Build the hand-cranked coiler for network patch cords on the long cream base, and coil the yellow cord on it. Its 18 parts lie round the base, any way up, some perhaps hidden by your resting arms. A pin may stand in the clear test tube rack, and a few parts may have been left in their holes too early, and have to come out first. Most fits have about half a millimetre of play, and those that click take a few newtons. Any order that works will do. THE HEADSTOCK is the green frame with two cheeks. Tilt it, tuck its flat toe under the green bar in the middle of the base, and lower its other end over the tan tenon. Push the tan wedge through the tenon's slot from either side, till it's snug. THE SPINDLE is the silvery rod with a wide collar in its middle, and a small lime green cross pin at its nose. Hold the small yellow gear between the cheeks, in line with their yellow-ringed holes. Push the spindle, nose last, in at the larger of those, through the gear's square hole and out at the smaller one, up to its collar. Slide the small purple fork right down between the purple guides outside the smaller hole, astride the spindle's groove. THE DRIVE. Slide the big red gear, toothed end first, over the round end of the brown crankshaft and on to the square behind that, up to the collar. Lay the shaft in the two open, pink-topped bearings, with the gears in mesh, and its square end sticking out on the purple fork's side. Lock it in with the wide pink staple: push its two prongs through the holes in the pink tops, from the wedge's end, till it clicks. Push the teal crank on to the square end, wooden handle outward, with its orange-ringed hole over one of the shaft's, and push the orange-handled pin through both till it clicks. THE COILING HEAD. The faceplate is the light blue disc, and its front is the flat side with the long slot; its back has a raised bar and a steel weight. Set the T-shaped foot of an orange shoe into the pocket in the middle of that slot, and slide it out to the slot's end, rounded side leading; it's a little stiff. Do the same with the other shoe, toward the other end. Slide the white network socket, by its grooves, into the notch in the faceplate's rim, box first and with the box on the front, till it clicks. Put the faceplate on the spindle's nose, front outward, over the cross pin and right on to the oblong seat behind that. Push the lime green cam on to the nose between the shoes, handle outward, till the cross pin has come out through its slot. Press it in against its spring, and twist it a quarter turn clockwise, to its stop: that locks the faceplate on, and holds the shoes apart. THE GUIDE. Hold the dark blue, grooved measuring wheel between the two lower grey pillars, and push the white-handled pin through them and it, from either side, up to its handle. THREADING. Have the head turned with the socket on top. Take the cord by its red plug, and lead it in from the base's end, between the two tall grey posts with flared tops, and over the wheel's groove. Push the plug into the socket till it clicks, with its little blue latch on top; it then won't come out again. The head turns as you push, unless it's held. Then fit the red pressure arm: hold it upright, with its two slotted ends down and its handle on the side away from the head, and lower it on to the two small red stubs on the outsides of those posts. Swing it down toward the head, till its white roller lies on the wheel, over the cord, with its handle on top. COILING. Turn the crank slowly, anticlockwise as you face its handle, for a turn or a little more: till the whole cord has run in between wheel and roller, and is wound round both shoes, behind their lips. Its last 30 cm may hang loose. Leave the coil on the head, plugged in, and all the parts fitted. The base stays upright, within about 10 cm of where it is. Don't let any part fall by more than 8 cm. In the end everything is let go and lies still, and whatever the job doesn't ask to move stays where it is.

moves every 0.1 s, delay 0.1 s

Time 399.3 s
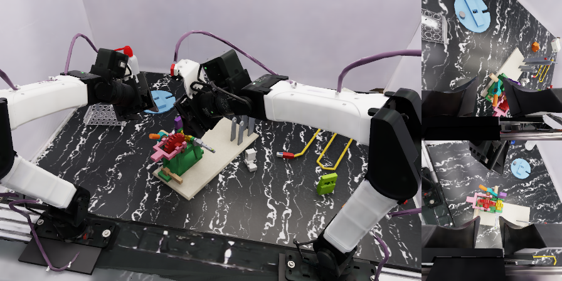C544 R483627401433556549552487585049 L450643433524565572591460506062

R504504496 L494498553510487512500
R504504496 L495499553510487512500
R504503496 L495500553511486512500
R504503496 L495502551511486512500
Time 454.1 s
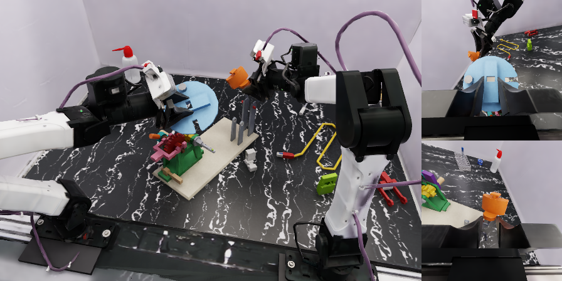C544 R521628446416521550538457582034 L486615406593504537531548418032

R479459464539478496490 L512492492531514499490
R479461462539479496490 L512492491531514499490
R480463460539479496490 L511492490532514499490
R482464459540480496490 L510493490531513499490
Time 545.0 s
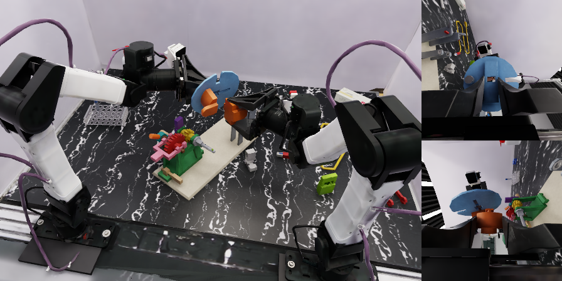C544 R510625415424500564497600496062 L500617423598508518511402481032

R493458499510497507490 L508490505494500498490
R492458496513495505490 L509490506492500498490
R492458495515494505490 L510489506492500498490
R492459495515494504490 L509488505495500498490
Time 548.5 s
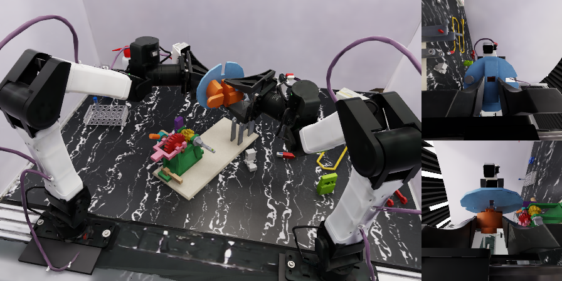C544 R506613417421489560491599506062 L503614426598508518509401493032

R499503500
hold
hold
hold
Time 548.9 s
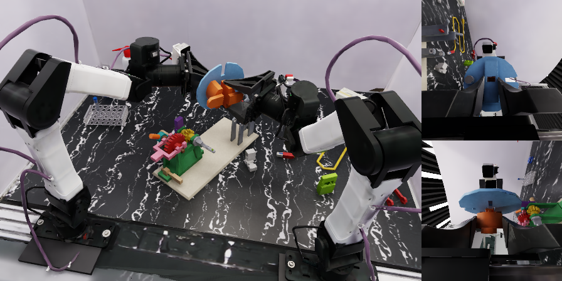C544 R506614417421489560491599506062 L503614426598508518509401493032

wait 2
R498501501
R495502502499499500490
R495501504
R498500506500501501490
R501498506
R503497505
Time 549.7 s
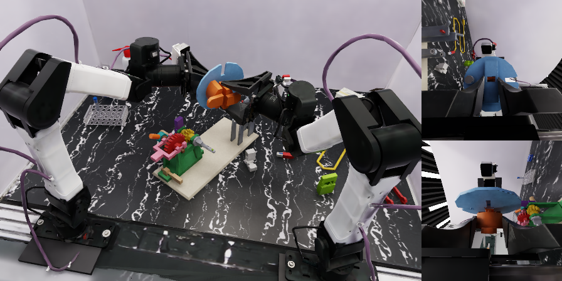C544 R505615417420490559491599505062 L503615426598508518509401493032

R503497505
R503497505500502501490 L500499498
R503497506 L500499498
R504497506 L500499498
R504497506 L500499498
R504496506501503501490 L500499498
R505496506500503501490 L500499498
R504497506
R504497506
R503498505
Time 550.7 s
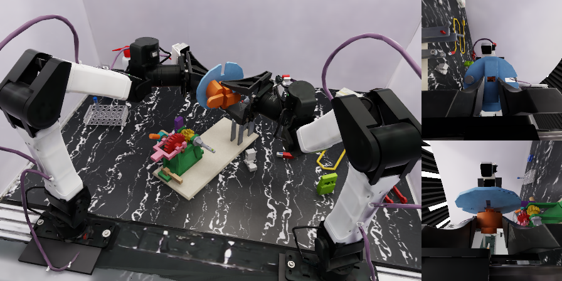C544 R505615418420490559491599505062 L503614426598508519509401493032

R504498505 L501500498
R504497505 L501500497
R504497505 L501500497
R505498505500503501490 L501500497
R505498506500503501490 L501500498
R505499506500503501490 L501500498
R505498506500503501490 L501500498
R506498506500504501490 L501500498
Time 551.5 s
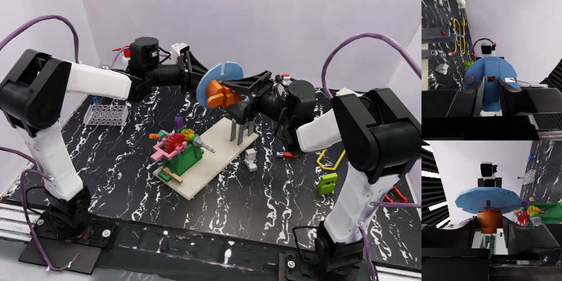C544 R505615418420489559491599506062 L503614426598508519509401493032

R504497505500503501490 L501500498
R502497504 L501500498
R501498503 L501500498
R500499503500502501490 L501500498
R499498503 L500500498
R498498503500501500490
R497497505 L500500498
R497497507 L500500498
R497497507 L501500498
R498497506 L501500497
R499497505 L502500496
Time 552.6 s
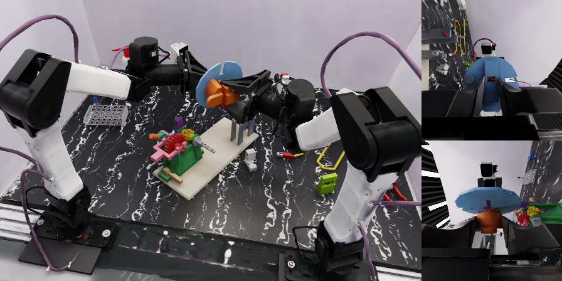C544 R504615418419490558491599505062 L502614427598508520509401493032

R499497505 L502500495
R499497505 L502500495
R499497505 L502500495
R499497505 L502500495
R499497505 L502500495
R500497505 L502500495
R500497505 L502500495
R500497505 L502500495
R499497504 L502500495
R499497504 L502500495
R498498508 L502500495
R497498511 L502500495
R496499511500501501490 L502500495
R496500508 L503500493500503500490
R497499505 L505500490500504500490
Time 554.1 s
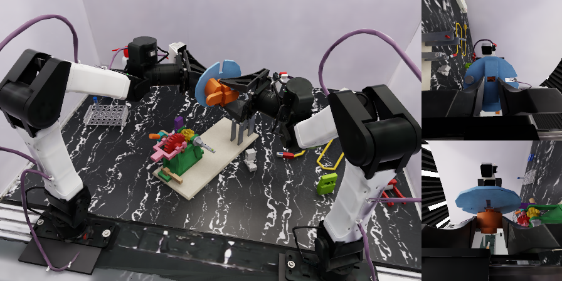C544 R504615420419490558491599505062 L501615429597508522510401494032

R496498503 L505499489500505500490
R497497503 L506499489500505500490
R497496503 L506499489500505500490
R499495504500502501490 L506499489500505500490
R501495506501503501490 L505499489500505500490
R500496505 L506499489500505500490
R498497504500502501490 L506499489500505500490
R497497503 L505499489500505500490
R498497504 L505499489500505500490
R498497504 L506499489500505500490
R498497504 L506499489500505500490
R498497504 L505499489500505500490
R498497504 L506499489500505500490
R498497504 L506499489500505500490
R498497504 L505499489500505500490
R498497504 L506499489500505500490
R498497504 L506499489500505500490
R498497504 L505499489500505500490
R498497504 L506499489500505500490
R498497504 L506499489500505500490
R499497504 L506499489500505500490
R500497505 L506499489500505500490
R501497502501504500490 L506499489500505500490
R503497499502504499490 L505499489500505500490
R504498496503505499490 L505499489500505500490
R505498494504505498490 L506499489500505500490
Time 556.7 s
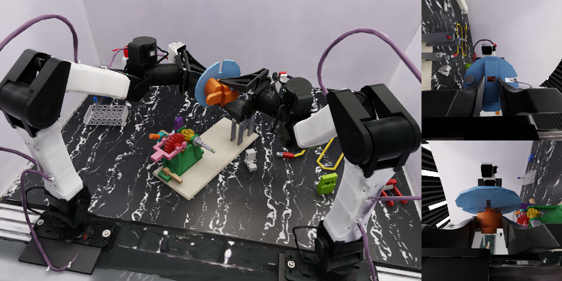C544 R504615420419489557491599506062 L501615429597508523510401494032

R505498492503505498490 L506499489500505500490
R506499490503505498490 L505499489500505500490
R506499489503505498490 L504499491500504500490
R506499490503505499490 L503499492500504500490
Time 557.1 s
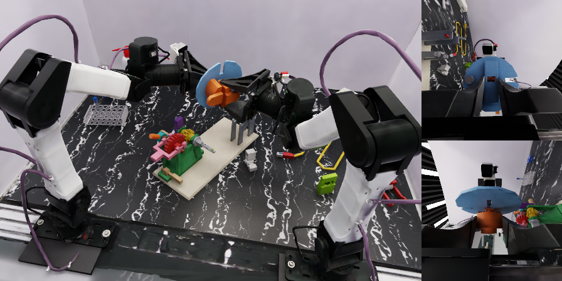C544 R504615419419490558493599508062 L502615428597508521510401494032

R504499492503504499490 L502499495
R503499494503504499490 L501499497
R503499496503504500490 L500498499
R503499496502504500490 L500498499
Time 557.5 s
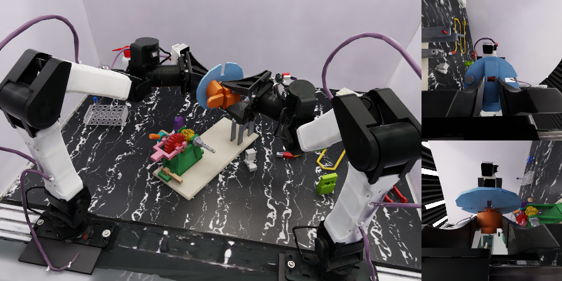C544 R505615418420490559493599508062 L503615426598508519510401494032

R503498496502504500490 L500498499
R503498496503504500490 L500498499
R503498497503504500490 L500497500
R502498500502503500490 L499497503
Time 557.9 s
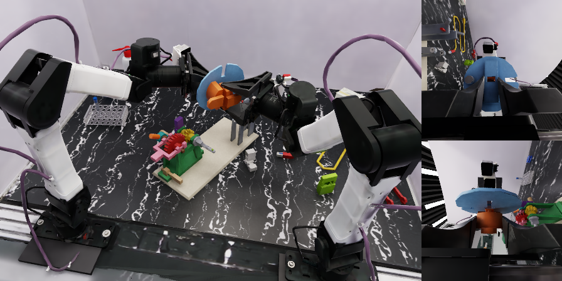C544 R505615416420490559494599509062 L503615425598509517510401494032

R502498502502503500490 L498497504
R502498502 L498498504
R502499501 L498499504
L498500503
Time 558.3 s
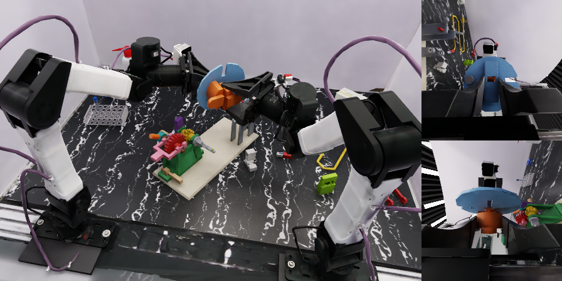C544 R505615416421489560494599511062 L503615425598508517510401494032

L498500503
L498500503
L498500503
R496500500500499500490 L498500503
R493500499500498500490 L498500503
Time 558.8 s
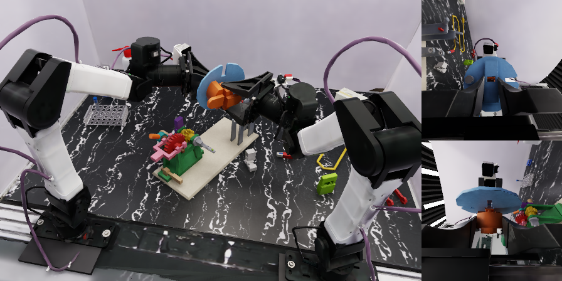C544 R505615416422489561494599511062 L503615425598508517510401494032

R494499500 L499500503
R496499503 L499500502
R497499503500498500490
R499498503
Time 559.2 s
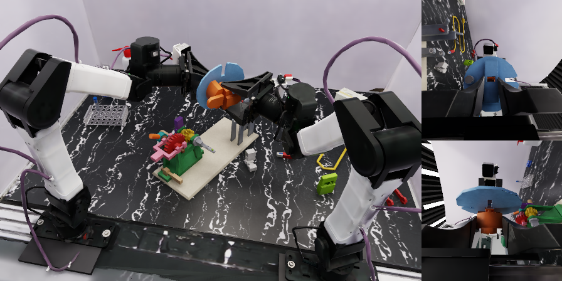C544 R505614417422488562494599511062 L503614426598508517509401493032

R499499504500499500490
R499500504
R498500503
R498500503
R498499503
R499498504
R499499504
R499499504
R500500505499499500490
R500500505
R500500505
R501499505
R501499505
R501499505
R502501504
R502502503 L501502498
R502502501499500500490 L501502497
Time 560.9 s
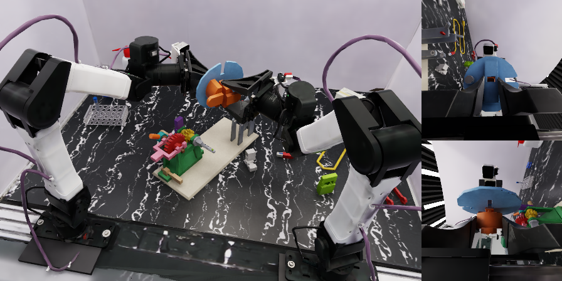C544 R505614418422488562494599512062 L503614427598508519509401493032

R501501501 L501502497
R498501498 L501502498
R496501496499497500490 L501502498
R495502496499497500490 L501502498
R494503495499497500490 L501502498
R493502495499496500490 L501502498
R492502496499495500490 L501501498
R491501498499495500490 L501501498
R490501500499495500490 L500501498
